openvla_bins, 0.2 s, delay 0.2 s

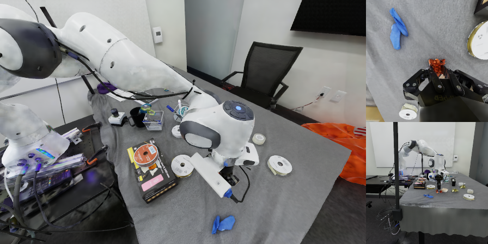R 141 224 515, 5 74 67, -58 -53 62, 33. Camera 536, -6 -74 -67

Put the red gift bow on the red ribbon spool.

125 106 108 128 128 128 92
